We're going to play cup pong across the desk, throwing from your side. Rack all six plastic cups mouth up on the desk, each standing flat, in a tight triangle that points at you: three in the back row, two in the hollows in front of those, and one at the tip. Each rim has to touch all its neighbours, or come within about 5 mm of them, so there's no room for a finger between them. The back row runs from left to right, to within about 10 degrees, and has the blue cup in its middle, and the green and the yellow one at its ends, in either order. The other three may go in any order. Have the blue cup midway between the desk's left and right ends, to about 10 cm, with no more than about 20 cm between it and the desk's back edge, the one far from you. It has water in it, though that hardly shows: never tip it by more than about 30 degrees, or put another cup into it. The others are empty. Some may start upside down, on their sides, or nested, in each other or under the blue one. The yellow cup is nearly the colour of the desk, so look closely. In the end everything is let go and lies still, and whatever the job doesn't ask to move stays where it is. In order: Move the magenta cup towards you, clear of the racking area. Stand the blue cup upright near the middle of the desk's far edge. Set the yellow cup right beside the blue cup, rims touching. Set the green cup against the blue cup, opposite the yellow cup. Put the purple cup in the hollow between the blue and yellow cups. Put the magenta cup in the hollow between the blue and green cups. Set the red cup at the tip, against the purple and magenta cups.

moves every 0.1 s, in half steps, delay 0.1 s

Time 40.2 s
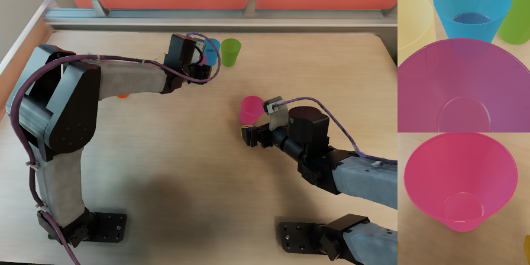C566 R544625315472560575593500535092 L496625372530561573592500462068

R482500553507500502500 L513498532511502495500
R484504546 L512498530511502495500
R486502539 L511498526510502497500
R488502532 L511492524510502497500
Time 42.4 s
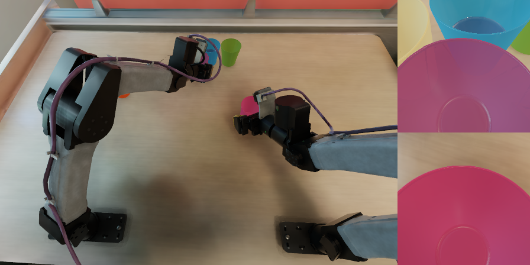C566 R540628326471558576594500535092 L498629379531557576592501461068

R500500500500500500472 L502498499500500500524
R502500499500500500485 L502498499500500500515
L501498498
L493488483
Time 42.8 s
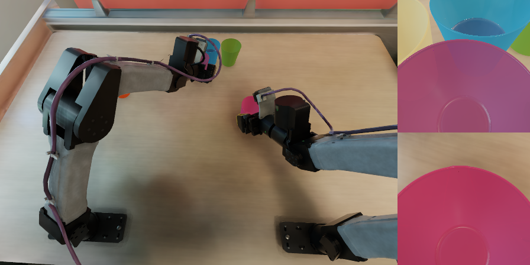C566 R540628326471558577594500535068 L498628380531557576592501461091

R502500499 L488478466
R502482499500500500507 L470458436
R502464499 L453428413499498498500
R486440518 L426388415507492494500
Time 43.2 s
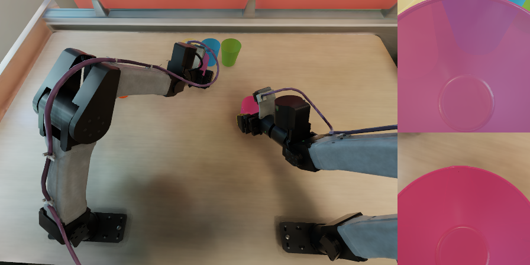C566 R540628326471558576594500535068 L493633371529563572592502461091

R473420539 L407366426514486492500
R450434568500496500500 L377382439512480492500
R436464582495496497500 L354412445509474493500
R430500590488494495500 L344436448505472496500
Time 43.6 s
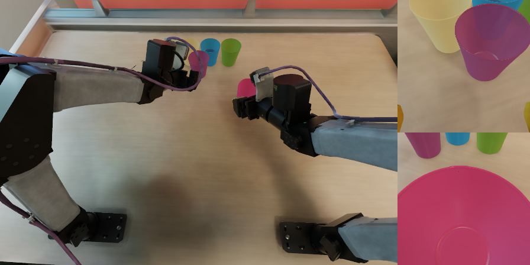C566 R532612339468551580593499537068 L477616361526558577595501468091

R430528590483492492500 L347446443503474497500
R433528589484490494500 L355444441503476497500
R433518593486488496500 L356442438501476498500
R447518587488486495500 L359448433499478498500
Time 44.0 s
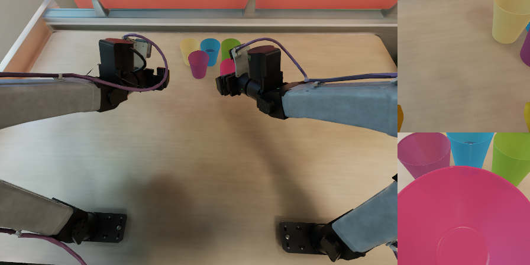C566 R520613358467553578592499539068 L451608356513556582599500484091

R461526575488484495500 L359462427496480499500
R488538547486486494500 L366502423492482500500
R506546529486488494500 L373538423490484501500
R517540510486492494500 L423582438488492501500
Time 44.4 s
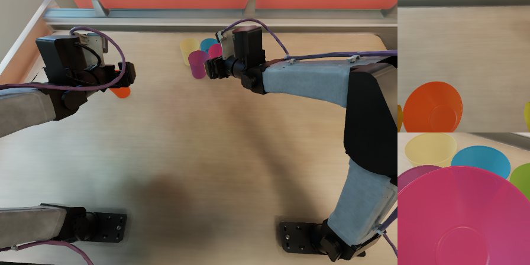C566 R514614370464554576590499544068 L426603349501554584600499499091

R517530501488494495500 L469604457492500500500
R509520495491494496500 L505582480
R502516493493494498500 L512566490502506499500
R503514495493494498500 L511528495506504500500
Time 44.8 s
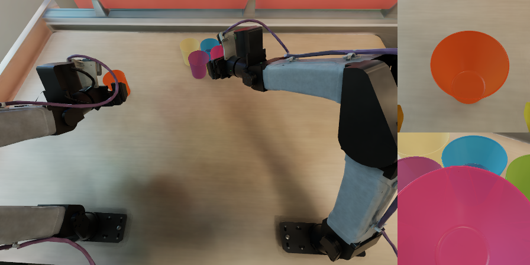C566 R516616371464556575590499543068 L421619344500561580600500501091

R503516495493494498500 L509502495508504500500
R503514495495494497500 L508496492506504500500
R505512496 L509504487
R506510498 L510508483
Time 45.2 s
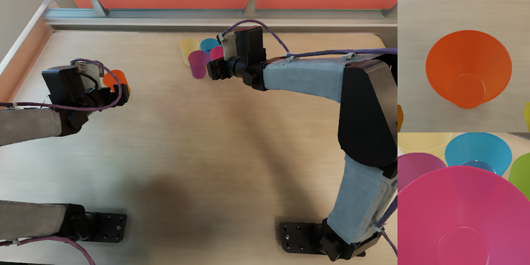C566 R516617370463557573589499546068 L421618346500557582600500500091

R504506499 L509510481
L508510483
L506500490
L503492497
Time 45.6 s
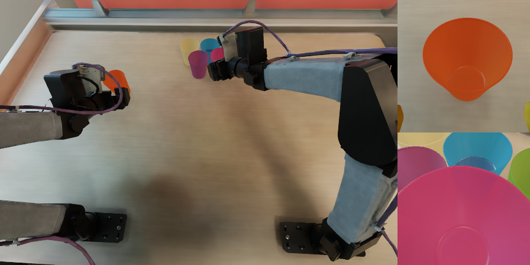C566 R516618370463558572589499546068 L421621343500559581600500500091

L504488501
L504488501
L502488501
L501492502
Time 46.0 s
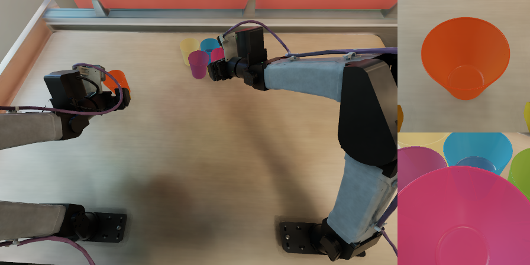C566 R516618370463558572589499546068 L422620343501558582600500499091

hold
hold
hold
R501514510 L501514518
R502528520 L502526537
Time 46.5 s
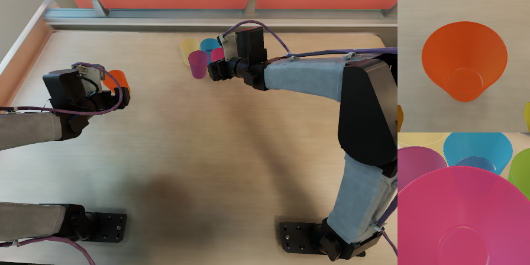C566 R516618370463558572589499546068 L422619343501557582600500499091

R502526520 L500528537
R501518525505500503500 L500530546
R497502528509500504500 L501518549
R495492533514500504500 L501514556
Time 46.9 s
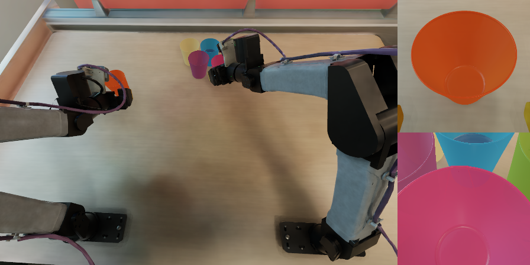C566 R517626371464562570589500546068 L422624347501559581600500499091

R493492533514500504500 L501516549
R496490530512498505500 L501516541
R495486526512498505500 L501514535
R496488524509498504500 L501514533
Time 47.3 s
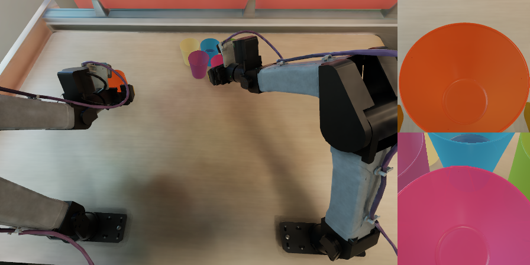C566 R517628374464560571589500546068 L422626352501558582600500499091

R496492522509500502500 L500516531
R496494524507500502500 L500518531
R498498521507500502500 L500518531
R499498519507500502500 L501516527
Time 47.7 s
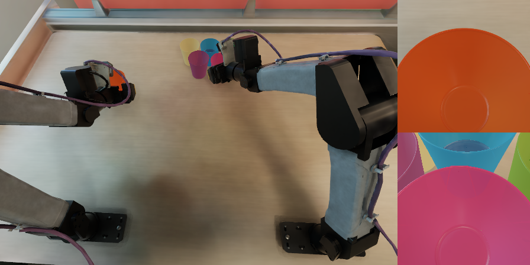C566 R517628376463558572589500546068 L422628354501558582600500499091

R499498513 L500512523
R499498511 L501510518
R500498508 L500510516
R500498508 L500512516
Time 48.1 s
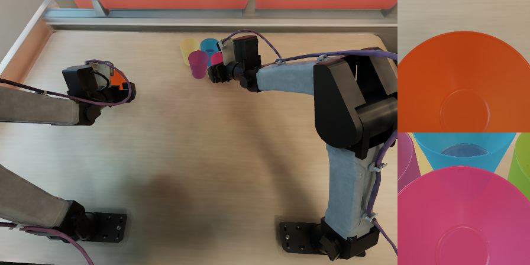C566 R517628377463558573589500546068 L422628355501557582600500499091

R500498508 L500512516
R500496506 L499510513
R500496506 L500506506
hold
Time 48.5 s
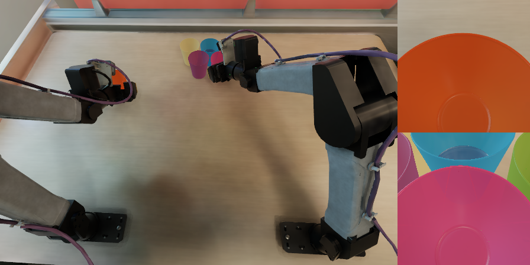C566 R517628377463557573589499546068 L422629357501558582600500499091

hold
hold
hold
hold
R500498500500500500514 L500500500500498500472
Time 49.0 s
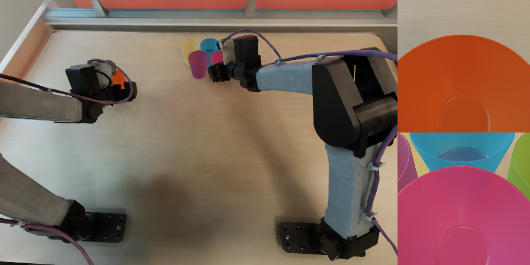C566 R517628378463557574589499546068 L422629357501558582600500499091

R500498500500500500512 L500500500500498500472
R500498500500500500506 L498498501500498500485
hold
R506488486 L496498499
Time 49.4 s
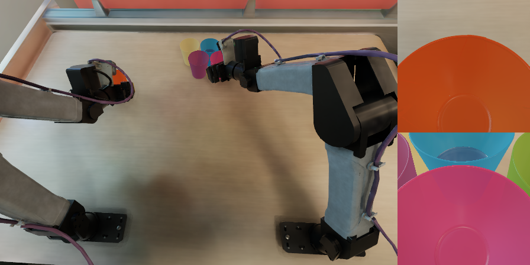C566 R517628378463557574589499546080 L423629357502558582600500498068

R513478472
R530460444 L496478499500498500506
R543434424 L498458499
R565392422507502502500 L529438494500500500500
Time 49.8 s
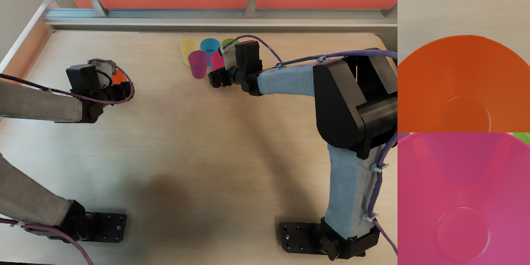C566 R521632370464562570589500545080 L423629357501558581600500498068

R580366430511502503500 L561418487502502499500
R600374433509504502500 L609424482502506499500
R610402432502506499500 L634444475499506498500
R615430427491508498500 L641472469496504499500
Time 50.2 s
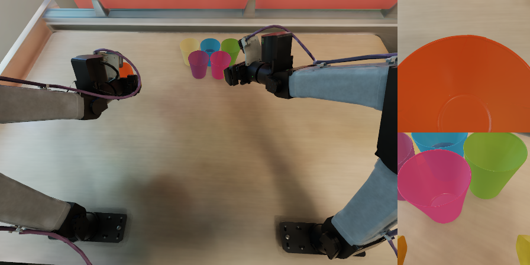C566 R536611363466555577591498541080 L440619357507555583600500492068

R615450420484510496500 L636488466494502500500
R614454416480514495500 L631486470496502501500
R611454413478518496500 L628488475498504501500
R597460415476520496500 L630500476494510502500
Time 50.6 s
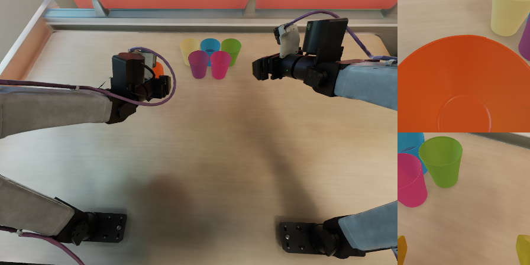C566 R557601357475558578595498532080 L467614353515554583599498483068

R585470418474520497500 L630514474491516505500
R563488427474514497500 L630516474491520507500
R547492439479512498500 L632514474491524507500
R524490454485506498500 L614516491494524508500
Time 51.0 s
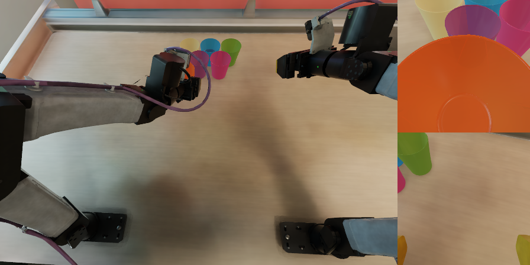C566 R569598349483565574597499523080 L492614349526554580595498470068

R509484466493502498500 L595522507494522508500
R501478475 L546530524492514508500
R500474479 L511536530492508508500
R500472479 L493532519492506508500
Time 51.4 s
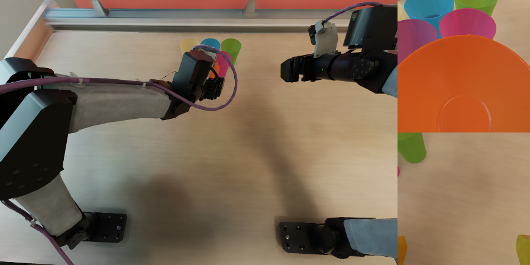C566 R570599348484567572598500522080 L506615352533554578593497462068

R500472479 L484524511492504508500
R501476483 L487516504494504508500
R501488489 L490512501494504508500
R501504496 L492514500494504508500
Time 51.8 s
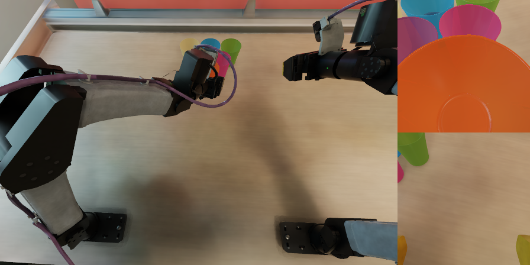C566 R570594345484566573597499522080 L506616354532555577593498462068

R501510498 L489514499493504506500
R502508499 L489514499495502505500
R502506501 L491514498497502505500
R501506502 L495510497
